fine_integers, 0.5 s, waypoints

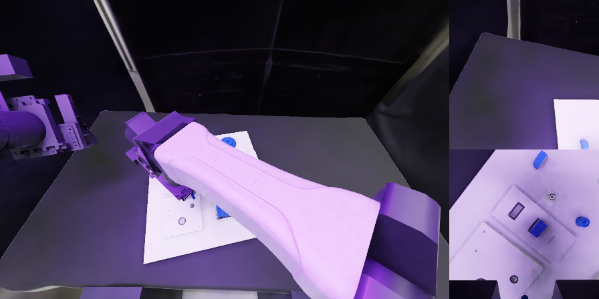R 270 71 87, 16 18 -97, 78 -63 2, 10. L 338 320 218, 73 15 -66, 21 -98 1, 73. Camera 121 -17 510, 57 0 -82, 1 -100 0
26989,7105,8712,-27320,-13123,-3445,968,33788,31952,21812,-27815,-3086,-12552,7299

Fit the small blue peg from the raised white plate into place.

26076,8011,6264,-27175,-13169,-3205,0,33759,31931,21813,-27826,-3102,-12542,7299
